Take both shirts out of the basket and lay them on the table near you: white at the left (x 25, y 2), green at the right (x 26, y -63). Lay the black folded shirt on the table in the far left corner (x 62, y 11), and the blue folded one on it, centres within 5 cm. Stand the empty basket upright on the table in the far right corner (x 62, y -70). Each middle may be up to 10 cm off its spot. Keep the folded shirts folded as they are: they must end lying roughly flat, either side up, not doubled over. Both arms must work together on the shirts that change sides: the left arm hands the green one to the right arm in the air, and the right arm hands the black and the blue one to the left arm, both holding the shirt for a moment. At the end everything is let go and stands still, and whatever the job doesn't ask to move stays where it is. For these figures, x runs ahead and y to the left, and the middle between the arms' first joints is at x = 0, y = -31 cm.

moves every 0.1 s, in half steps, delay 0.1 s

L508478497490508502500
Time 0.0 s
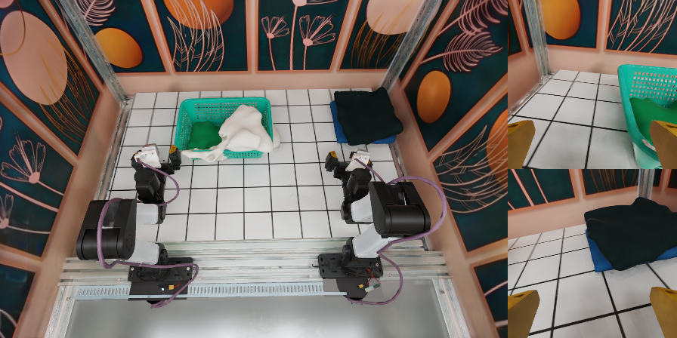C560 R582705392509519598599513488093 L417694389484510598599495516093

L515454495480514503500
L528418496470526505500
L538402499460534506500
L569440503441540508500
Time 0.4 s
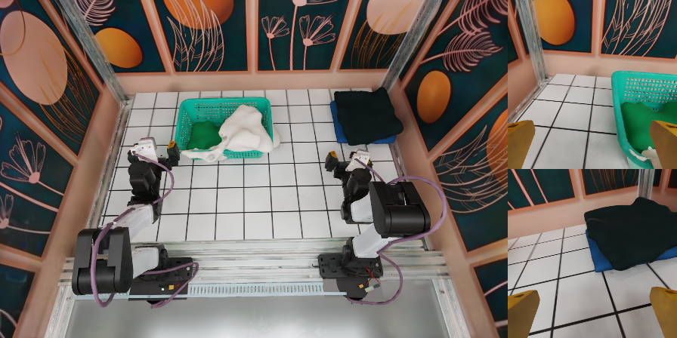C560 R582705392509519598599513488093 L420674390493514599600498508093

L598484501426546512500
L624524502422546513500
L640536505426546514500
L641540509435542515500
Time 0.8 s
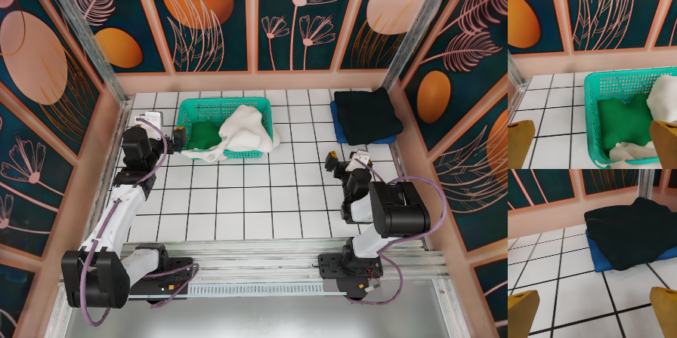C560 R582705392509519598599513488093 L439670395513543589599502484093

L638532512442538517500
L634518518450536516500
L631508521457534516500
L619506519461530516500
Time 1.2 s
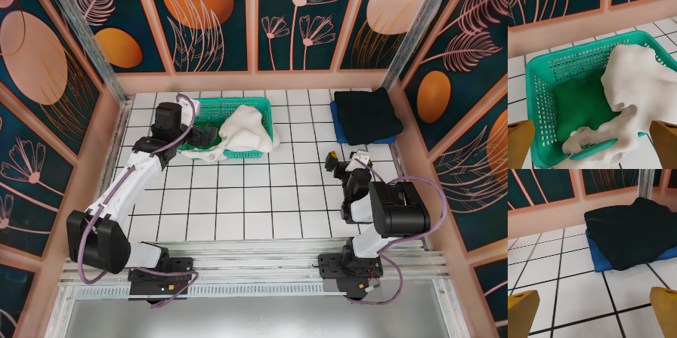C560 R582705392509519598599513488093 L463672401527564572593501464093

L611506513463530515500
L589508504467524514500
L568508499472520512500
L536510489480514509500
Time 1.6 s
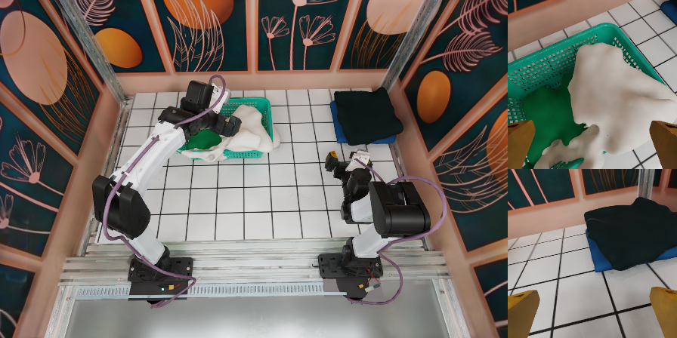C560 R582705392509519598599513488093 L478672405531574560589501454093

L517510483485510505500
L507506483491506503500
L509500488494506502500
L510496492496506501500
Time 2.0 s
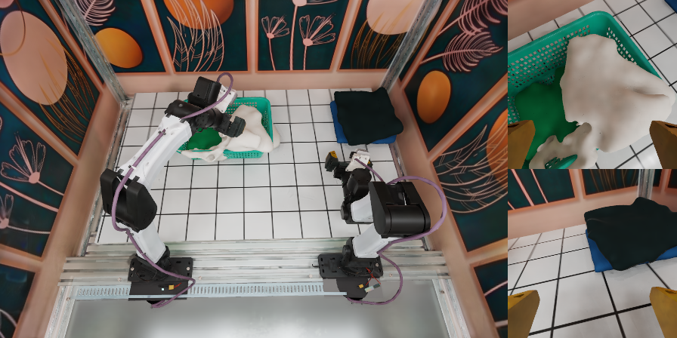C560 R582705392509519598599513488093 L478673404529577556588501453093

L511494494497506499500
L509496497
L507500495
L506502498
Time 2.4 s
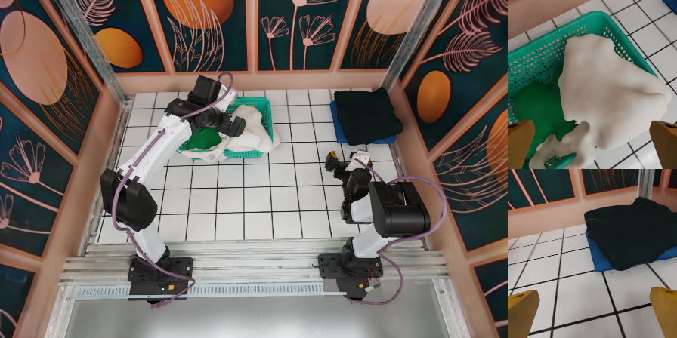C560 R582705392509519598599513488093 L479673403531577555587500451093

hold
hold
hold
hold
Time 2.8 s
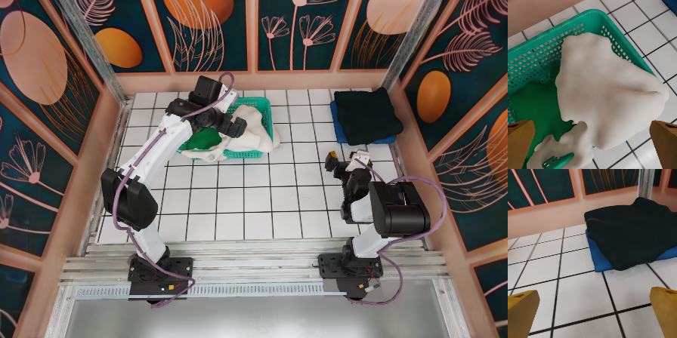C560 R582705392509519598599513488093 L479673403532578554586500450093

hold
L502504512504512499500
L504512522505524496500
L509524542507546491500
L511528560512562485500
L514528574517574481500
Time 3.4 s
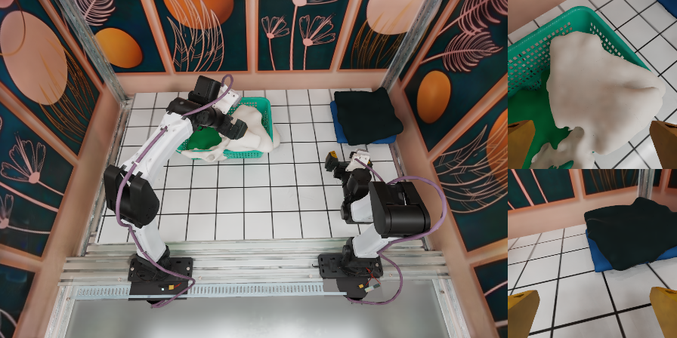C560 R582705392509519598599513488093 L480678406542578547577497436093

L522524573522586477500
L531518563523588477500
L531516551522588477500
L524516525513574483500
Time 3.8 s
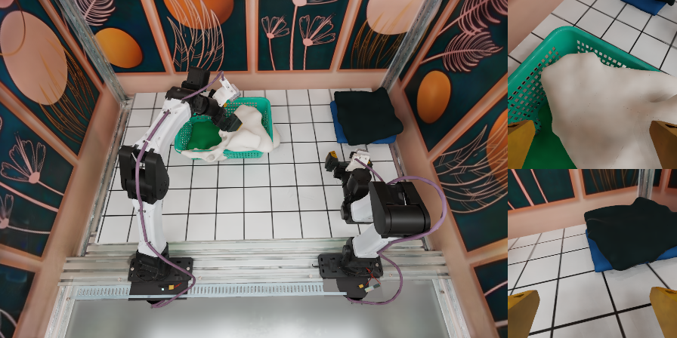C560 R582705392509519598599513488093 L483683421564569533547499412093

L515516507507560485500
L505514483498540490500
L499510475493524492500
L495508474490512495500
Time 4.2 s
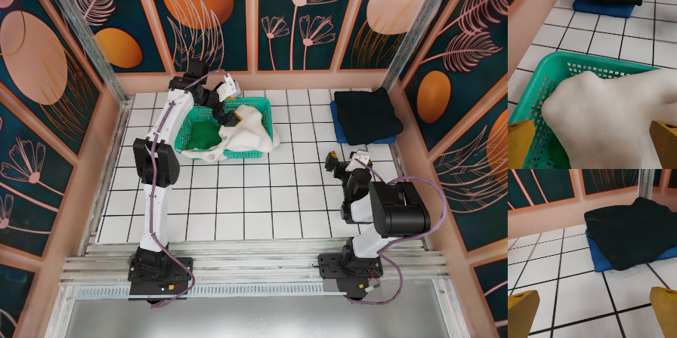C560 R582705392509519598599513488093 L486684424573565521525503403093

L494508483490506495500
L491510488490502497500
L492512490490502497500
L492512495493500498500
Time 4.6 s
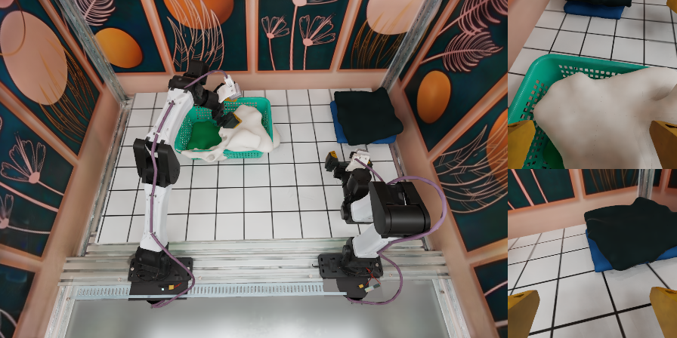C560 R582705392509519598599513488093 L486684422575564518522501402093

L492512496493500498500
L497508499
L499506498
hold
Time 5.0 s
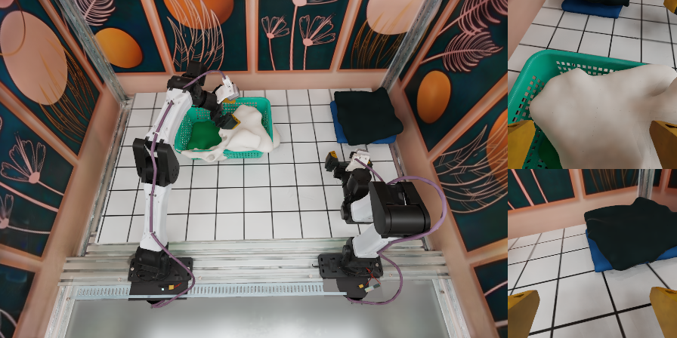C560 R582705392509519598599513488093 L485686422575564515522498403093

L502496499
L503494501
L501494502
L501494502
L501494502
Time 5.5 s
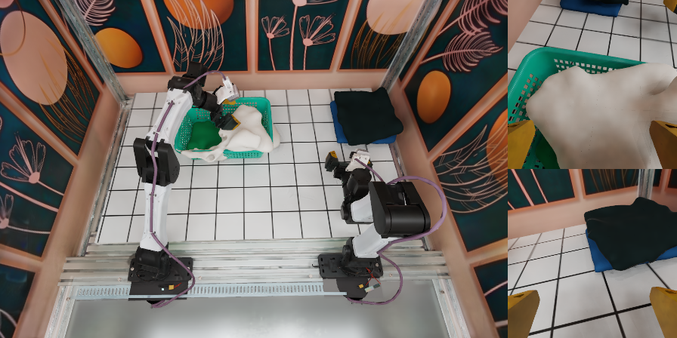C560 R582705392509519598599513488093 L485686422575564516522498403093

L500496500
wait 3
L507522502500498506500
L512544504497496514500
L504568501492494518500
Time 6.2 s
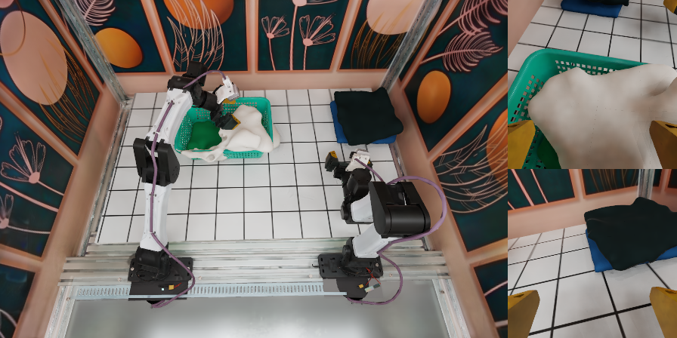C560 R582705392509519598599513488093 L485686422575564516522498403093

L496588499487494524500
L490606495482494526500
L487612492480494528500
L481622488475492532500
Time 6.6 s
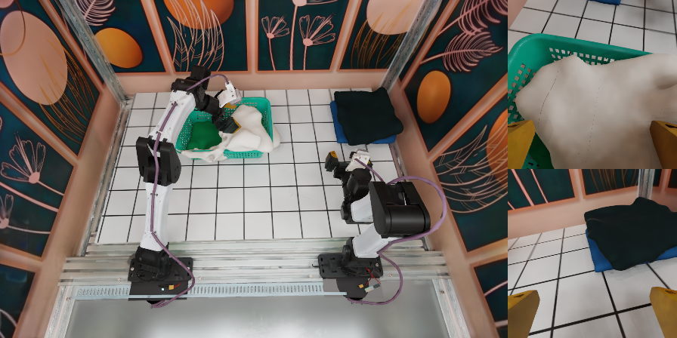C560 R582705392509519598599513488093 L485692421572568514523495403093

L475642484471492538500
L469662479467492544500
L464682477464492549500
L457694475463492551500
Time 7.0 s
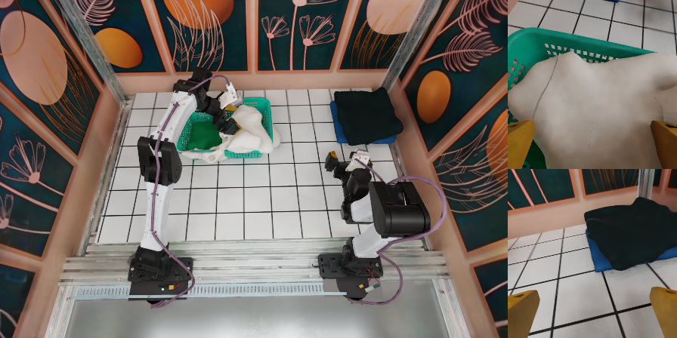C560 R582705392509519598599513488093 L486694421572569512524492403093

L452708473461492557500
L450702473463494556500
L449694476467494556500
L447686477469496556500
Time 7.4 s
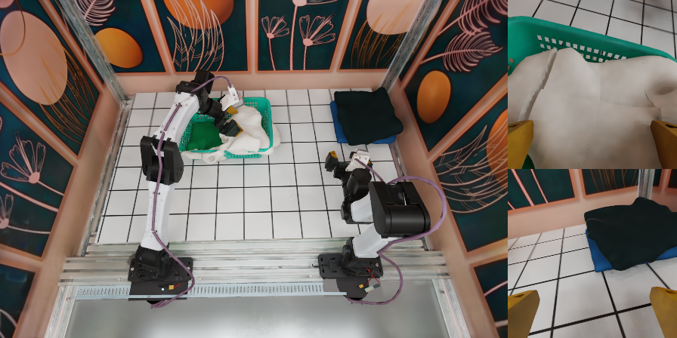C560 R582705392509519598599513488093 L486697420572569509524487404093

L447682477471496555500
L447680477471496555500
L446680475474496556500
L446678475474496556500
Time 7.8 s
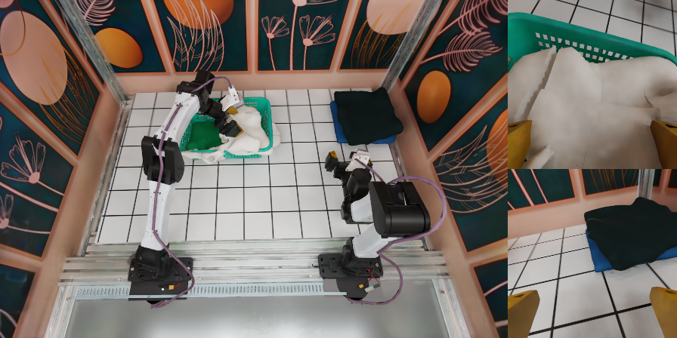C560 R582705392509519598599513488093 L486698420571569508524486404093

L446678475474496556500
L446678475474496556500
L447678477474496556500
L447678477474496556460
L447676477474496556460
L444678475474496556460
L444678475473496554460
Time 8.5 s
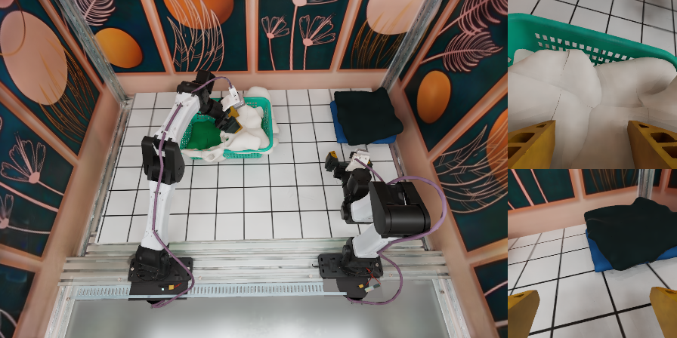C560 R582705392509519598599513488093 L487697420571570508524487404048

L444678475473496554460
L444680474468492554468
L443682465460488555474
L443682465458486555475
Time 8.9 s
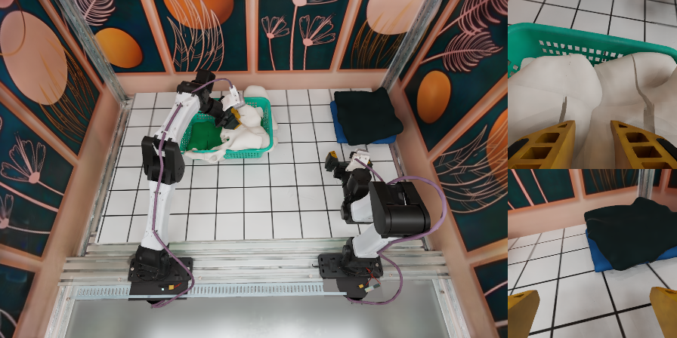C560 R582705392509519598599513488093 L487697422571569511520494402025

L443682465458484554476
L442682463458484554476
L442682463458484554490
L443680465458484554490
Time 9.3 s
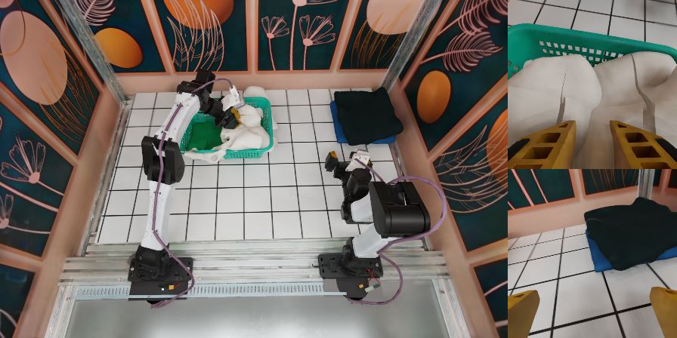C560 R582705392509519598599513488093 L487697422571569511520494402024

L443678465458484554490
L442680463458484554490
L442682463456484554490
L442682463456484554490
L442682463456484554490
L442682462456484554490
L442682463456484554490
L442682463456484554490
L442682462456484554490
L442682462456484554490
L442682462456484554490
L442682462456484554490
L448658468463486550490
L454634474469486543490
L464596483481488535490
L474556492491488527490
L483522500498488518490
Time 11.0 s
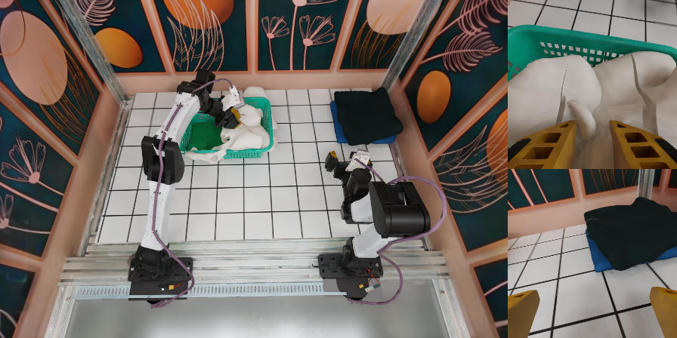C560 R582705392509519598599513488093 L487697422571569512520496402023

L489486506505490509490
L490460502504488505478
L490440495502486499481
L488418490501484496484
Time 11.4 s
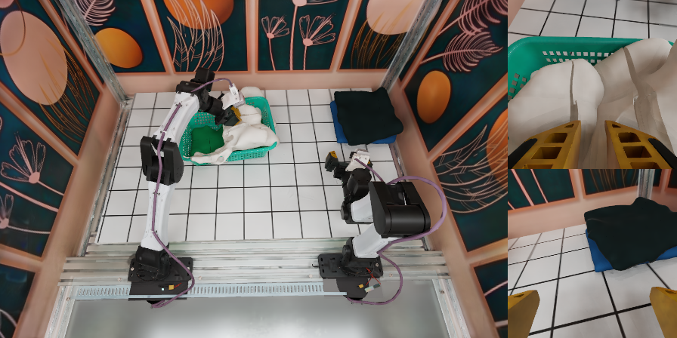C560 R582705392509519598599513488093 L487694423572568515521499402011

L486396486501484491488
L484376474503482490490
L477354466507482489491
L465346455508480493491
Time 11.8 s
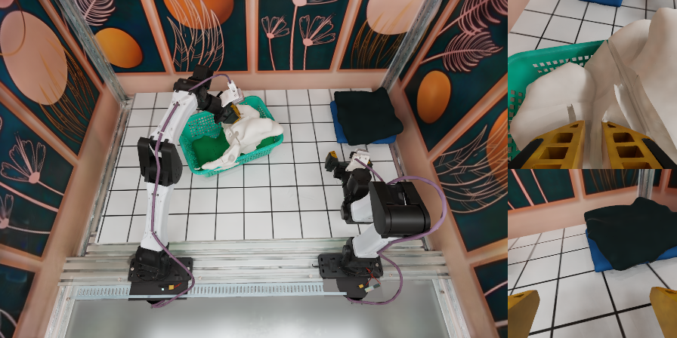C560 R582705392509519598599513488093 L486683421573566519526499403010

L454358444503478497491
L447384434496478501491
L446402432493476505491
L449418440494478506492
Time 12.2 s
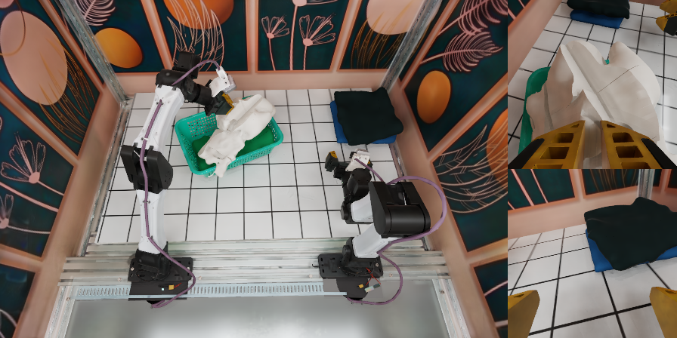C560 R582705392509519598599513488093 L481668414572565523532499405009

L451422446496480508492
L463440462500484506492
L474452475504488505492
L484456486508490504492
